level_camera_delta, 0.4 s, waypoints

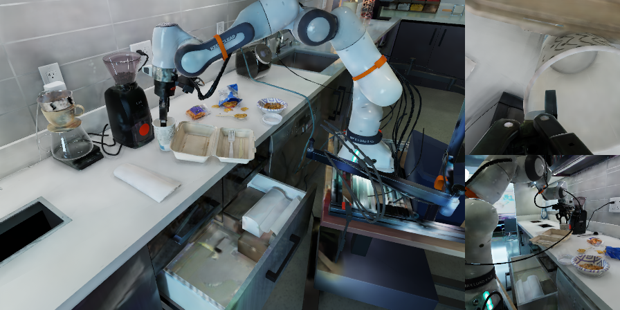R -260 514 995, -15 99 -2, 12 0 -99, 49. Camera 630, 0 56 83, 100 0 0

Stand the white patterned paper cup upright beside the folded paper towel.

R502500504501500501499
